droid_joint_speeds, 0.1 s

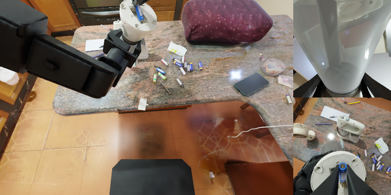R joints -96 14 88 -99 -97 -57 57, 611 50 347, 47 29 -83, 48 -88 -4, 13. L joints 85 -25 -129 114 -76 -77 -47, 610 79 244, 93 -37 5, 31 84 44, 58. Torso joints 16. Base. Camera 217 26 520, 49 1 -87, -1 -100 -1

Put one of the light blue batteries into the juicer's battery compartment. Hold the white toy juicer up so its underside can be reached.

[0.00, -0.03, -0.02, 0.03, -0.01, -0.07, 0.02, 1.00, 0.01, 0.00, -0.04, 0.01, 0.00, -0.01, 0.01, 0.82, 0.000, 0.000, 0.000, 0.00]
